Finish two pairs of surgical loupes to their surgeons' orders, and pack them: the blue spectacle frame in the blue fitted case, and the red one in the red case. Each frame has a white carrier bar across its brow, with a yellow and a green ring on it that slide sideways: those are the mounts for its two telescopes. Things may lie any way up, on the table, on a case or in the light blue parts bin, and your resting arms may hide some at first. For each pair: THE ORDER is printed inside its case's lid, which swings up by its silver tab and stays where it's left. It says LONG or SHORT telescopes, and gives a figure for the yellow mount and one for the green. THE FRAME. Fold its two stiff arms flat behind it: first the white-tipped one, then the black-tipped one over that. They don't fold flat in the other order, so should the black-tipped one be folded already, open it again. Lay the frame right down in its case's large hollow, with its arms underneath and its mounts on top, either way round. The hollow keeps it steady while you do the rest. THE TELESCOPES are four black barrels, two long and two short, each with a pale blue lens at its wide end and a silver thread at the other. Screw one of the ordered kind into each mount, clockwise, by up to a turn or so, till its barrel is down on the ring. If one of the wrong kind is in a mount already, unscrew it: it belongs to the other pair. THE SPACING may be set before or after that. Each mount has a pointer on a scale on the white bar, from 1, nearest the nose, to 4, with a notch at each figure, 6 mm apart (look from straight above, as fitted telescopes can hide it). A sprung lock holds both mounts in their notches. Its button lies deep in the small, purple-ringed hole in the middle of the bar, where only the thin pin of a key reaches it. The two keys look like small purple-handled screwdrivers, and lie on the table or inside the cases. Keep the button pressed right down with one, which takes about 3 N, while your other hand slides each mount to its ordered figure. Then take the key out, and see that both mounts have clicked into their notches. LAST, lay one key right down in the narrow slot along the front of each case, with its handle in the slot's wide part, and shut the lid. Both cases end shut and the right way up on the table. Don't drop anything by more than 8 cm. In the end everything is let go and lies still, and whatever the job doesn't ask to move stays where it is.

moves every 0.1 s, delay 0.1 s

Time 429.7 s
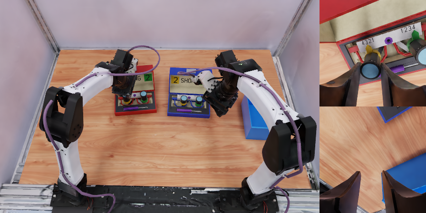C558 R551698372480597515559500580035 L457717406510590543594506468030

L505505496500526498490
L505506494500526498490
L500500500500500500490
L500500500500500500490
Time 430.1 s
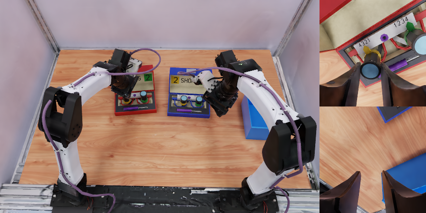C558 R551698372480597515559500580035 L457717406517590541587506451030

hold
hold
hold
R491504507501497498500 L501500500500499499527
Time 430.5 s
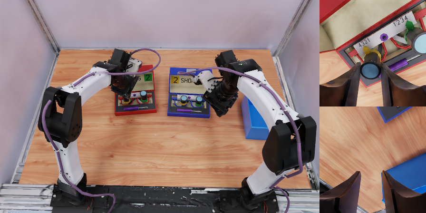C558 R551698372480597515559500580035 L457717406516590541588506452031

R482508514502493496500 L501500500500499500527
R467517520500487492494 L501500500500499500525
R454522525499481490494
R448525526497477488492 L499493496498500500500
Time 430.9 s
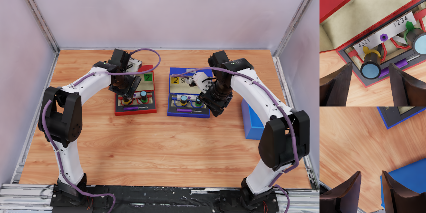C558 R541704376485598509549499587029 L457717405516590540588505453056

R449525524496475487500 L497485492496500501500
R451524524497475486494 L497477492497500501500
R454523523497475486500 L499471493
R459520520498477487495 L501471498508499499500
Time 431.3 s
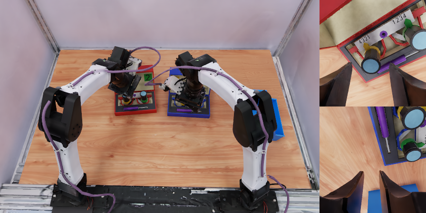C558 R525711384492600504530499596023 L457713405515591539588505453056

R464518518498479488500 L503470503519498496500
R471518517501484493500 L502469499526497494492
R475519518503488498500 L503466495531497492492
R485520511503492499500 L506464495534497489490
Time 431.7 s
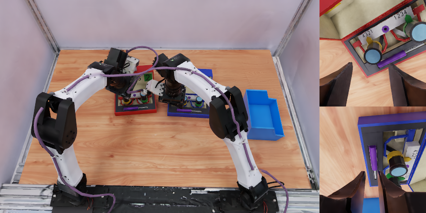C558 R513719391498600503513498599020 L455708401517583553590509457049

R490520509503494501500 L507465496536496487495
R495514503501496499500 L506470496536496486494
R500511495498496497500 L506472496537495485500
R502508492497497497500 L506475496537495484500
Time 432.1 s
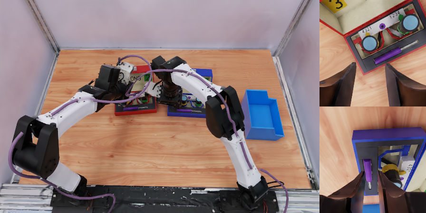C558 R512721393497600505511496599020 L455706394522565573592511463042

R502507493497497497500 L506477496537495482500
R502507493497497497500 L506478497536496482500
R502507493497497497500 L506477497535496481500
R502507493497497496500 L506476498534496481500
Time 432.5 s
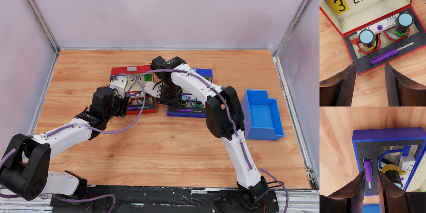C558 R512721393497600504511496599020 L455709390526543587594508468042

R502507493497497496500 L505474497533496481500
R502507494498497497500 L504472498530497481500
R501505495498498498500 L503474497527497483500
R502503497 L504478498519499487500
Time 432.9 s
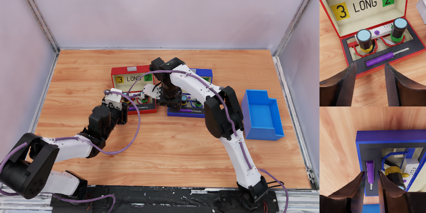C558 R512723391499600502509498600020 L455710388527524593596503471042

L506481497513501491500
L505480499510501494500
L503485498507501496500
L502490497505501497500
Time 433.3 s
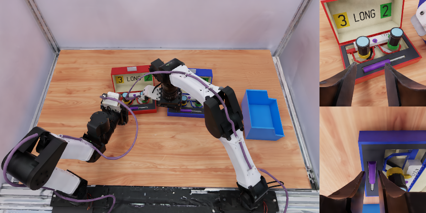C558 R512723391499600502508498600020 L457707388528515595596499472042

L501493496504501498500
L501493496504501498500
L501494496504501498500
L501495496503501499500
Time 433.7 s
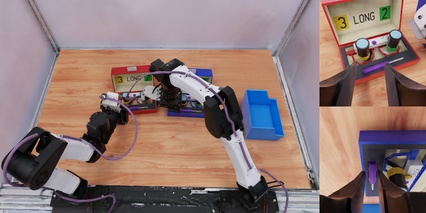C558 R513723391499600501508499600020 L457706387529513595596499471042

L502495498
L501496499
L500497500
L499498500
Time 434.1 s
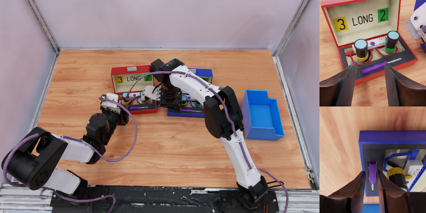C558 R513723391499600501508499600020 L457706387529512595596498471042

hold
hold
hold
hold
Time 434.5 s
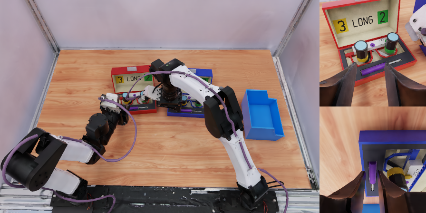C558 R513723391499600501508499600020 L457705387529511595596498471042

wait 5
R500501502
R500504503500501499500
R500506503
R500507503
R500508503
R499509503499501499500
R499510503
R499511502
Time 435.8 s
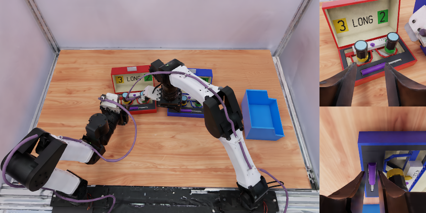C558 R513725391500600501508499600020 L457705387529511595596498471042

R498507503
R498503503
R498502504
R498502504
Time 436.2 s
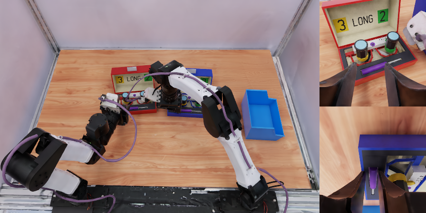C558 R513726391501600500508500600020 L457705387529512595596499471042

R498502503
R498502503
R498502503
R498501503
R498500503
R498498502
hold
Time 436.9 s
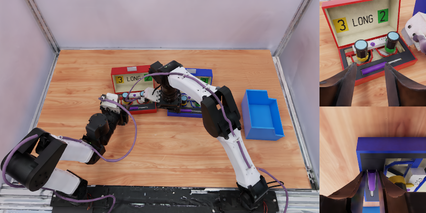C558 R512727391501600500509500600020 L457705387529512595596499471042

hold
hold
hold
R500501500
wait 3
R501508500
R501509499
R501510499
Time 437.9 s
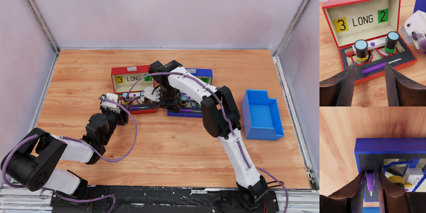C558 R512727392500600502509498600020 L457705387529512595596499471042

R503512496
R503512496
R503512496
R503511496
R503510496
R503510496
R503509496
R503509496
R503509496
R503508496
R503508497
R503508497
R503507497
R503507496
R503506496
R503506496
R503506496
R503505496
R503505496
R503505497
R503504496
R503503495
R502502493498499499500
R503501493498499499493
R503499492498499499493
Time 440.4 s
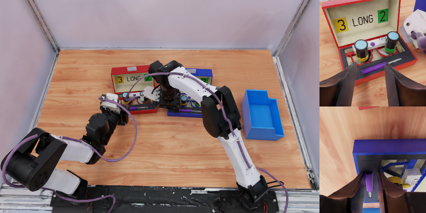C558 R512727392499600502509498600017 L457705387529512595596499471042

R504499493498499498486
R504499495499499498491
R504499496499499499494
R504499497499499499495
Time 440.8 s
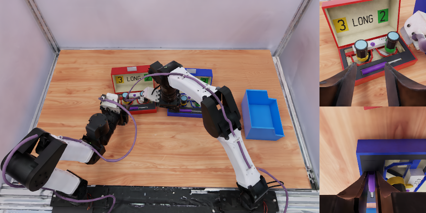C558 R512727391499600501509499600011 L457705387529512595596499471042

R504499497499499499495
R504499497
R503499496
R503499496
R503499496
R504499497
R504499497
R504499496
R503499496
R503499496
R503499496
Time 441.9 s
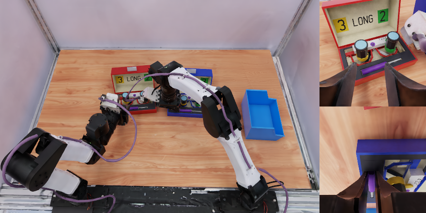C558 R512727391499600501509499600011 L457705387529512595596499471042

R504497497
R503494496
R503491497500499499490
R503489497501499500490
R503487498
R503484498
R502481498502499501490
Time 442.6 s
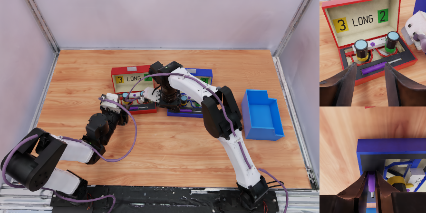C558 R512727391499600502509498600011 L457705387529512595596499471042

R502479498503499502490
R502479499503499502490
R502479499
R502480499
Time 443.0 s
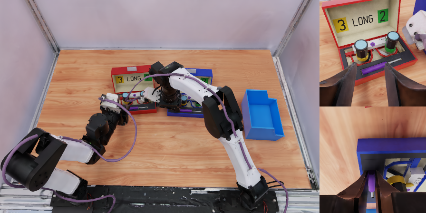C558 R512727391498600503509497600011 L457705387529512595596499471042

R502480498
R502480498
R502480498
R502482499
R501487499
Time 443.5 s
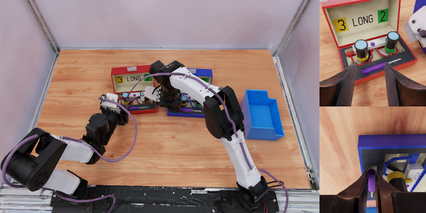C558 R513723390498600503509497600011 L457705387529512595596499471042

R499496501
R498502502
R497503503
R497503504
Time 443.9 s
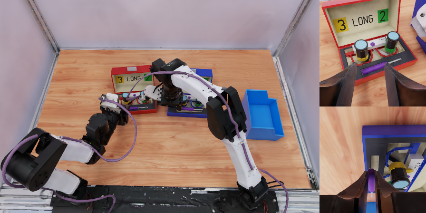C558 R513721390498600503508497600011 L457705387529512595596499471042

R497503503
R497503503
R497503503
R497503503
R498503503
R498503503
R499503502
R499503501
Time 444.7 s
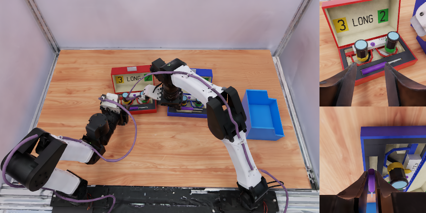C558 R512721391498600505508496600011 L457705387529512595596499471042

R500503500
R500502499
hold
hold
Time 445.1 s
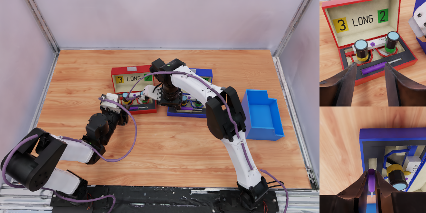C558 R512722391498600504508496600011 L457705387529512595596499471042

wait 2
R503487496498500498490 L508497501502495498500
R506475492496500497490 L516494502503490497500
R500456493497503504490 L526499510503488497500
R496444493497506510490 L529501521503487497500
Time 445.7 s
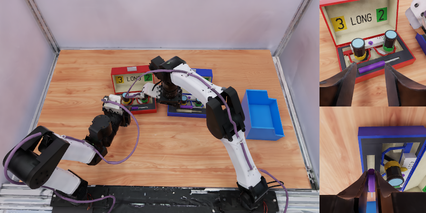C558 R511716392497600505508495600011 L462707385527513595596501473042

R481437502503510523490 L527501534504486495500
R467430513508513535490 L527503538504487495500
R461438514508515543490 L524503534503489495500
R455438516510514549490 L523504529502491496500
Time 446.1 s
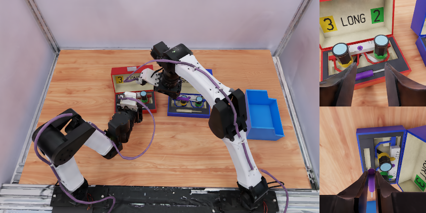C558 R504700396471595513520493598011 L471712396516512598599502483042

R452445514510511551490 L516502518501495497500
R451453514509508551490 L512502509500498498500
R448459517508504551490 L507501503
R447461519508500550490 L506500502
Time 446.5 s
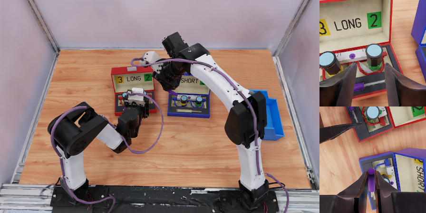C558 R493692398438575523532498595011 L474713399514512598599502485042

R448458519509496549490 L505500503
R450452517510493548490 L505500503
R451446515512488547490 L505500502
R453443513513485545490 L503501501
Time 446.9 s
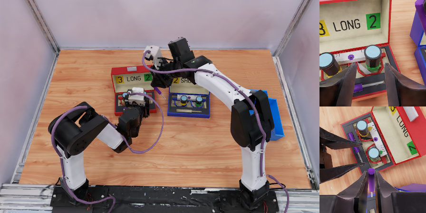C558 R480688404414545524529505596011 L475712399514511598599500486042

R456454511514482541490 L501502500
R460475508512481536490 L499503500
R465507503509480528490 L499502500
R469524499508480523490
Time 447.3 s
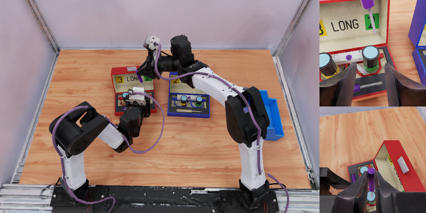C558 R469682408402516515515502599011 L475713399514511598599500486042

R478523496508484518490
R486515494508488514490
R493504495508493511490
R497499497508497508490
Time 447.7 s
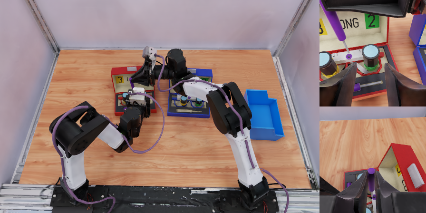C558 R464694410400504504504501600011 L475713399514512598599500486042

R500501497504499505490
R501507496499499502490
R502509496
R502509495497499500490
